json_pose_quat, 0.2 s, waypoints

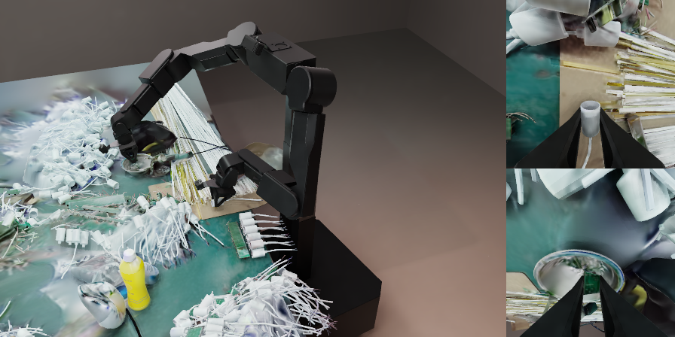R 550 -375 44, -18 4 -98, -16 -99 -1, 22. L 373 20 31, 25 -19 -95, -9 -98 17, 25. Base. Camera 992 1415 1217, -40 -72 -56, -88 48 0
{"right": {"position": [0.550, -0.375, 0.044], "rotation": [0.014, -0.993, 0.078, 0.093], "gripper": 0.022}, "left": {"position": [0.373, 0.020, 0.031], "rotation": [0.089, 0.987, -0.036, 0.127], "gripper": 0.025}, "base": [0.000, 0.000, 0.000]}

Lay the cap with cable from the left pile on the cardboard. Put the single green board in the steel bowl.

{"right": {"position": [0.548, -0.375, 0.039], "rotation": [0.014, -0.992, 0.076, 0.100], "gripper": 0.016}, "left": {"position": [0.371, 0.017, 0.022], "rotation": [0.089, 0.987, -0.039, 0.127], "gripper": 0.019}}
